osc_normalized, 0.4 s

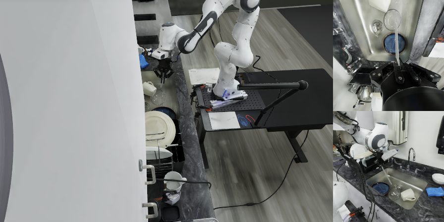R 462 116 184, 12 25 -96, -99 6 -11, 10. Camera 498 1080 1069, -4 -63 -78, -100 6 0

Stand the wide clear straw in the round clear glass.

[0.043, -0.079, -0.072, -0.040, 0.021, 0.015, 0.99]
